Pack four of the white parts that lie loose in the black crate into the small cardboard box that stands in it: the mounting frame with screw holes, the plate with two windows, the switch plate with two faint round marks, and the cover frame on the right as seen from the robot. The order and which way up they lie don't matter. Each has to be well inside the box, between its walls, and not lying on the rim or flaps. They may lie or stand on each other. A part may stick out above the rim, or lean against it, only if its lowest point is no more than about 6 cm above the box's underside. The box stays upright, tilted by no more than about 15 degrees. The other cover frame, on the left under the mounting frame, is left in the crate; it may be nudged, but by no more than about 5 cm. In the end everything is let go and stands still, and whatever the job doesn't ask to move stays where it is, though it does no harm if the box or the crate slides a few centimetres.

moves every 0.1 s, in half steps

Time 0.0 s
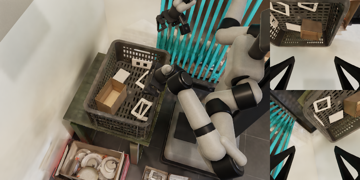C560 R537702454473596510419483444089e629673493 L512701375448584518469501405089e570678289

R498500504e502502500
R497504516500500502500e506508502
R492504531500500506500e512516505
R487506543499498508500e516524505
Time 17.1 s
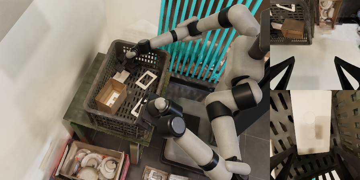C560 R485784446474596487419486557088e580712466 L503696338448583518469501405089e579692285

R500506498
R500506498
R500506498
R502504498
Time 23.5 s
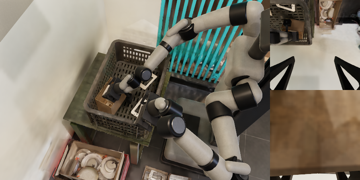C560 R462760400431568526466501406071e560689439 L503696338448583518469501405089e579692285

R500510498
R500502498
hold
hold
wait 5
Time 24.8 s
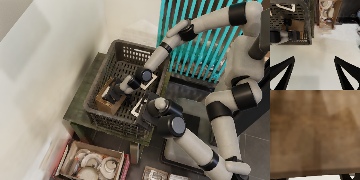C560 R463760398431568525466500406083e561689441 L503696338448583518469501405089e579692285

R538468499503488492500
R557458512503480484500
R566462537508470473500
R569470549513460465500
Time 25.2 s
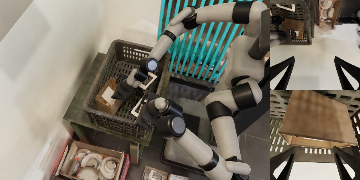C560 R476754398439578515485507401083e564679450 L503696338448583518469501405089e579692285

R568484555511454463500
R568490555509454463500
R568508555507454460500
R566520555507454460500e509488513
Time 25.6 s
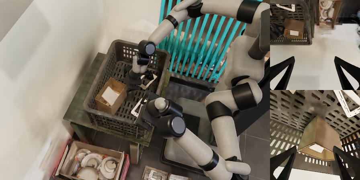C560 R490754407461592501524512404083e567670456 L503696338448583518469501405089e579692285

R560532558511452461500e500506504
R558540556509454461500
R561552549507456460500
R559554538507456460500
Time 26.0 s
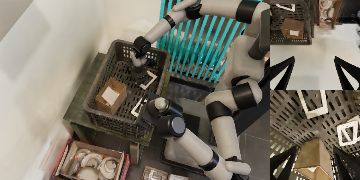C560 R501761419486599498558507419083e566672455 L503696338448583518469501405089e579692285

R557562540506466468500
R555568538504476478500
R534548525501490488500
R513524511
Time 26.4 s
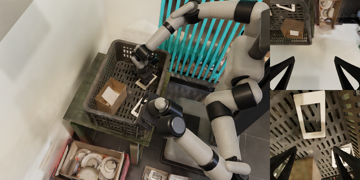C560 R510772424500600500570500428083e566677454 L503696338448583518469501405089e579692285

R502506504
hold
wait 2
R498524504500498502508
R498550506500498502508
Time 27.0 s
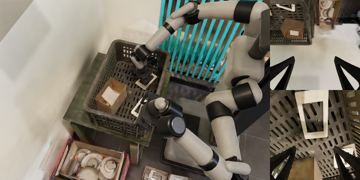C560 R508775425498600500570501428087e565678453 L503696338448583518469501405089e579692285

R506562504
R512558499
R506544494e492514475
R504540498e492508473
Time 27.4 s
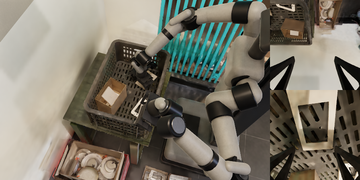C560 R509785426498600501570502429089e564684451 L503696338448583518469501405089e579692285

R504526494
R499514492
R502508496
R506506498
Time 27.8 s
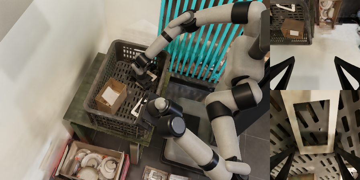C560 R509788426499600500570501428089e564685448 L503696338448583518469501405089e579692285

R504502500
R504502500
R502502500
hold
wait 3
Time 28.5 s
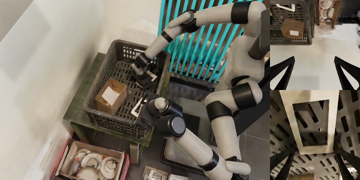C560 R509788426499600500570501428089e564685448 L503696338448583518469501405089e579692285

R502502500500500500460
R502502500500500500460
R502502500500500500460
R502502500500500500460
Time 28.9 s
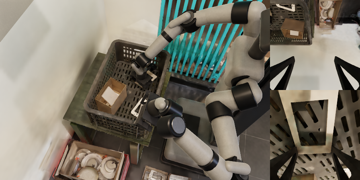C560 R509788426499600500570501428074e564685448 L503696338448583518469501405089e579692285

R502500500500500500460
R502500500500500500460
R500488500
R498476500
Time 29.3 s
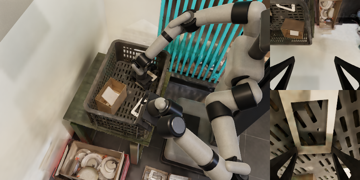C560 R510788425499600499570500429074e564684449 L503696338448583518469501405089e579692285

R490442499499510508490
R478408500499518516490
R464392503498530530490
R458394505497538540490
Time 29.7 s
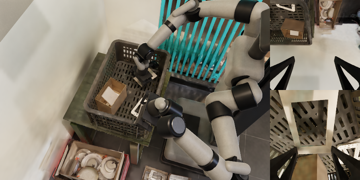C560 R506772422484599498558508419074e568675457 L503696338448583518469501405089e579692285

R460402501495542542490
R456404499495544544490
R450406492495544546490
R449408488495544546490
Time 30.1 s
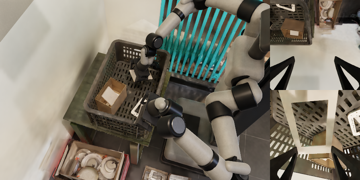C560 R497755420454589505526518405074e576667466 L503696338448583518469501405089e579692285

R447412484495544544490
R445414478495542544490e507508513
R440420472493540544490e494522502
R440432468491540543490
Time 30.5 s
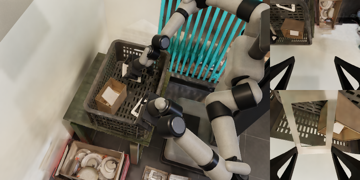C560 R485738417432570520488516402074e576669467 L503696338448583518469501405089e579692285

R440444464495540542490
R437444449493538544490
R426452439493536540490
R418462438495534536490
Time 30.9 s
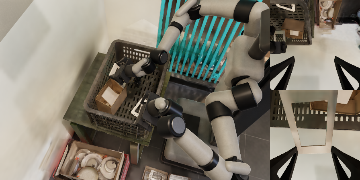C560 R471728409423549540457506410074e568677457 L503696338448583518469501405089e579692285

R427476435494520524490
R442490436495506512490
R467496463
R485498485
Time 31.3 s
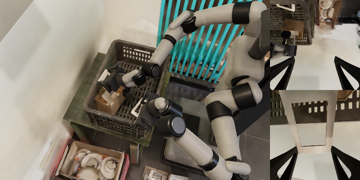C560 R462727400422544544451500413074e561682444 L503696338448583518469501405089e579692285

R494496496
R494494498
R494492498
R494492500
R496492500
R496492500
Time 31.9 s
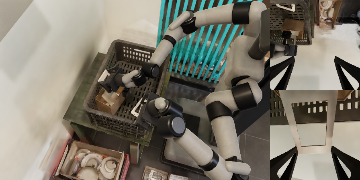C560 R462727400422544544451500413074e561682444 L503696338448583518469501405089e579692285

R496494500
R498496500
hold
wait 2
R502522498500502500490
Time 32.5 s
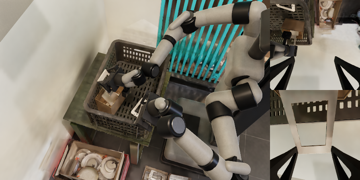C560 R461727400421543544451499413074e561683444 L503696338448583518469501405089e579692285

R504548496
R508570495498504496490
R511574493
R509566493
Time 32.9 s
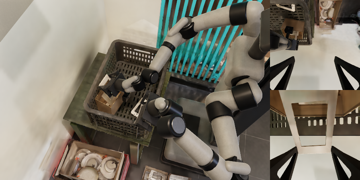C560 R462737400423544545449500414074e561688441 L503696338448583518469501405089e579692285

R511566491
R511564493
R510558495
R508548495
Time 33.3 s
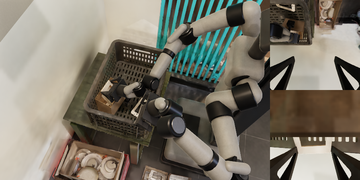C560 R463750399423545545449500414074e561695438 L503696338448583518469501405089e579692285

R506542494
R504530494
R506522494
R504512498
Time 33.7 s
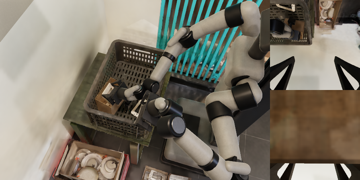C560 R464755398423545545449499414074e561698436 L503696338448583518469501405089e579692285

R504508500
R502506500
R502506502
R502506502
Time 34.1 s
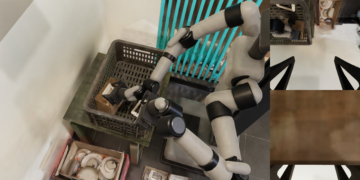C560 R464755398423545545450499414074e561698436 L503696338448583518469501405089e579692285

R502506502
R502504502
R502504502
hold
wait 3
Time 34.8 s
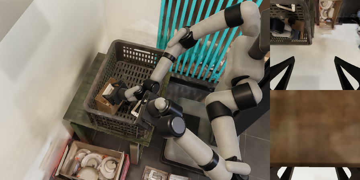C560 R464756398423545545450500414074e562698436 L503696338448583518469501405089e579692285

R500500500500502500515
R502498500500500500515
R510492495498502500514
R521486487496504500500
